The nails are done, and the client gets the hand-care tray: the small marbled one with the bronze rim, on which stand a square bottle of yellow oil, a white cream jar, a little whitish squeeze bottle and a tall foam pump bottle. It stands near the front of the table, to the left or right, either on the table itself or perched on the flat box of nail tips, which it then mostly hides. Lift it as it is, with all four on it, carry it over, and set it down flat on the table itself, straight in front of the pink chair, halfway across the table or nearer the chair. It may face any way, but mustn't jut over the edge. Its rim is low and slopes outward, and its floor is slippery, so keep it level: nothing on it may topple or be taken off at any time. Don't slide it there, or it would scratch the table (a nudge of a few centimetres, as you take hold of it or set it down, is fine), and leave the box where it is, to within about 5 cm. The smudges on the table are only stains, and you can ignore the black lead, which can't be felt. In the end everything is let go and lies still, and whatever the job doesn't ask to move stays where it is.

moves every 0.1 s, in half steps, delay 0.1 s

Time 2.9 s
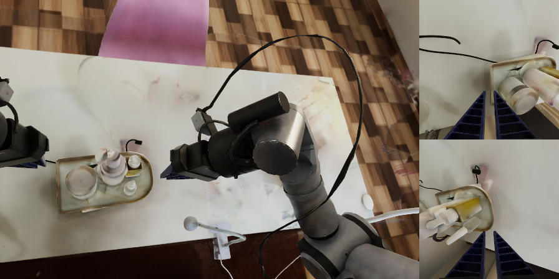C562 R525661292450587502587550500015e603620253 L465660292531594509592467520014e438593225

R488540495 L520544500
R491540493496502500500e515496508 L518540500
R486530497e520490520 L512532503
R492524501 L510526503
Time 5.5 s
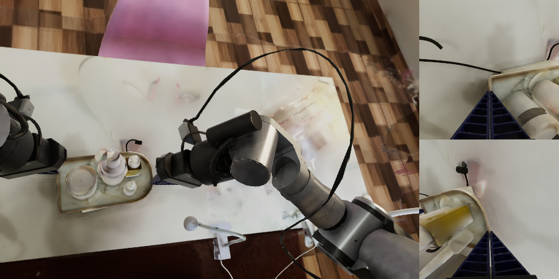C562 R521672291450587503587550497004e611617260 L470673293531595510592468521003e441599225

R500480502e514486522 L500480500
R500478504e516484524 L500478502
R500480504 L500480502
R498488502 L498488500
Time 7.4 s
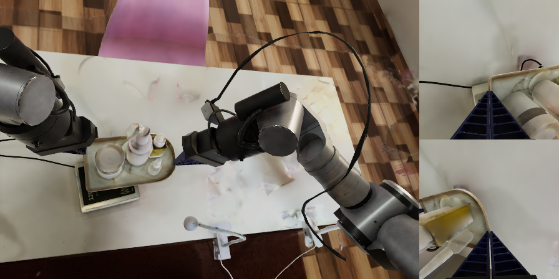C562 R534668304450587502587550499004e620610267 L483669305530595510592468523003e448600238

R554502556500500500497 L555500552500498500497
R554500556 L555498552
R554500556 L555498552
R556500556500500500497 L557498552
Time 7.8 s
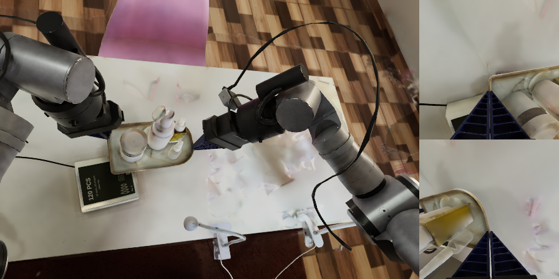C562 R547668317450587501587550500004e624606271 L496668317530595511592468524003e457601250

R555500554 L555500550500498498497
R553500552 L553500548
R547510547 L548510543
R543520545500500500497 L544518541
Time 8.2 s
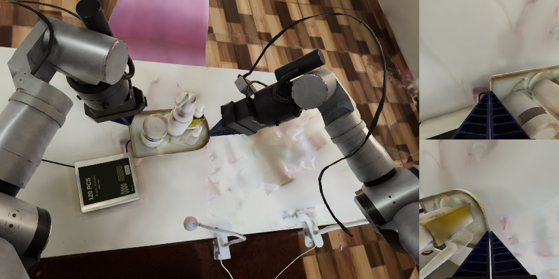C562 R557669327450587501587550501004e624602275 L506669327531595511591468524003e467600260

R536530536 L537528532
R529534529 L529532527500498500497
R520532518 L520532518
R513526513 L513526513
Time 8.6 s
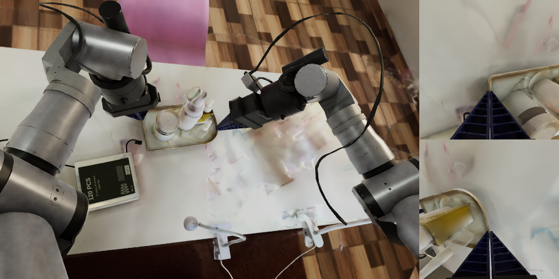C562 R564676333450587501587550501004e622600277 L513676332531594511591467525003e475599265

R505520507 L505520507
R502516504 L502516502
R500512502 L502512502
R502508502 L502508502
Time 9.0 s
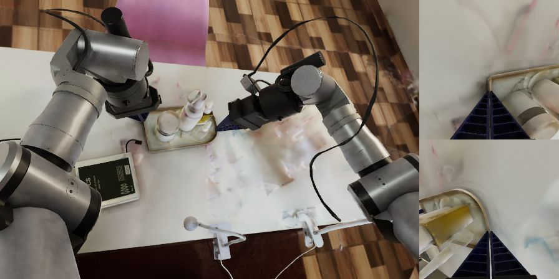C562 R564679333450587501587550501004e619600278 L513679333531595511591467525003e478599266

R502504502 L502504502
L502504500
L502504498
L502504498
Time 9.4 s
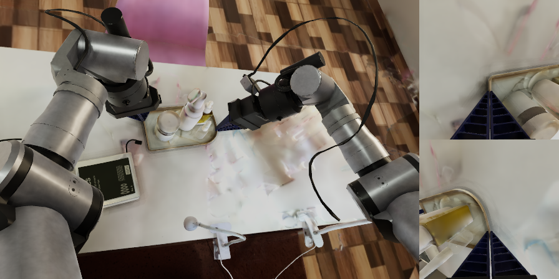C562 R564679334450587501587550501004e619599278 L513679334531594511591467525003e479598266

L502504498
L502504498
L502504498
L502504498
R500502500500500500514 L502502498500500502514
R500500500500500500506 L502502498500500502506
R504500498500500500508 L500500498500500500508
R506500497 L498496500
R510490497 L494484499
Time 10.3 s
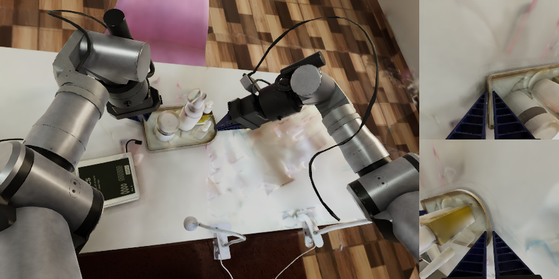C562 R564679334449586502586551501014e620599278 L513679333530595511591468525014e478599266

R517480496 L490474497
R524462499 L484458496
R530450497 L481444494
R534442498500498500506 L476434495502500500506
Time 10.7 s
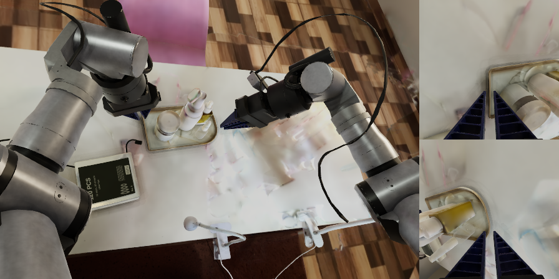C562 R568673334450586501586550500014e624598278 L511673332530595511591468526014e474598265

R535440496500498500506 L477432493502500500506
R526452497500500500509 L482446496500500500509
R520468498500500500506 L488462499500502500506
R511486495 L494480499
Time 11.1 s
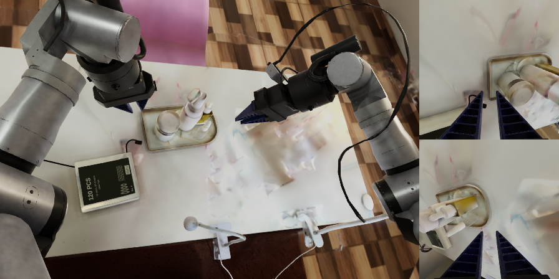C562 R574662334450586502587550501024e631596277 L507661331531594511591467525023e468596264

R504496496 L496492502
R500500496
hold
hold
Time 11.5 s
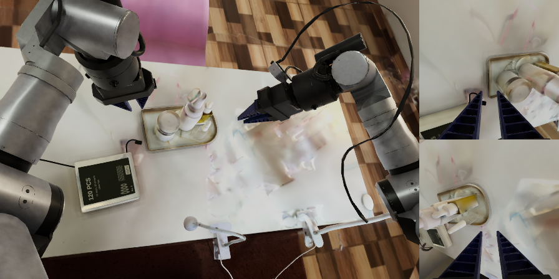C562 R575661334450586502587550501025e632595277 L507660331531594511591467524025e468595264

hold
hold
hold
hold
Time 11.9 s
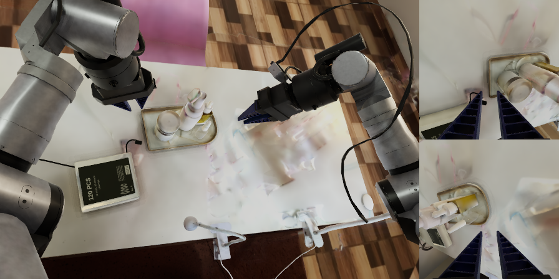C562 R575661334450586501586550501025e632595277 L507660331531595511591467525025e468595264

hold
hold
hold
hold
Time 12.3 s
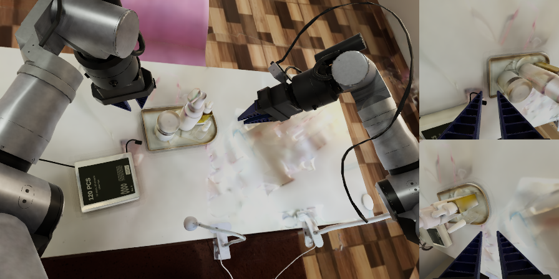C562 R575661334450586501586550501025e632595277 L507660331531595511591467525025e468595264

hold
hold
hold
hold
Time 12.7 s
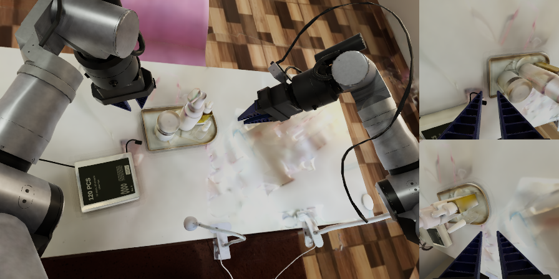C562 R575661334450586501586550501025e632595277 L507660331531595511591467525025e468595264

done
